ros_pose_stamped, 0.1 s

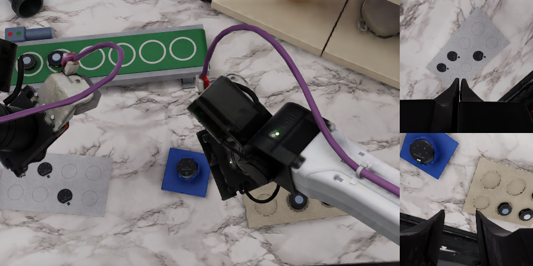R 235 -45 104, 28 15 -95, 43 -90 -1, 43. L 257 250 133, 26 -28 -92, -77 -64 -3, 0. Camera 23 18 853, 35 0 -94, 3 -100 1
right_pose: {position: {x: 0.2353, y: -0.0453, z: 0.1037}, orientation: {x: -0.963, y: -0.216, z: -0.154, w: 0.042}}
right_gripper: {position: 0.0432}
left_pose: {position: {x: 0.2574, y: 0.2503, z: 0.1332}, orientation: {x: 0.887, y: -0.418, z: 0.183, w: 0.072}}
left_gripper: {position: 0.0000}

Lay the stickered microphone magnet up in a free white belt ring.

right_pose: {position: {x: 0.2548, y: -0.0093, z: 0.0958}, orientation: {x: -0.970, y: -0.179, z: -0.162, w: 0.029}}
right_gripper: {position: 0.0439}
left_pose: {position: {x: 0.2516, y: 0.2549, z: 0.1319}, orientation: {x: 0.872, y: -0.442, z: 0.186, w: 0.098}}
